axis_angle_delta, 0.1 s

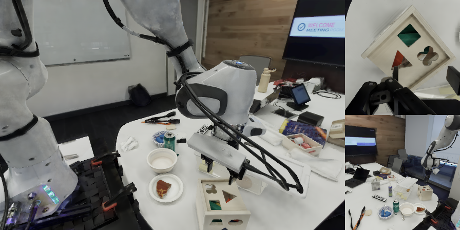R 458 -246 225, 3 1 -100, -28 96 0, 69. Camera 133 -493 636, 46 76 -46, 85 -52 0

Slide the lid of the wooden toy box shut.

position: -0.6 0.1 1.2; rotation: -0.25 0.93 -0.29 1.9; gripper: 8.7
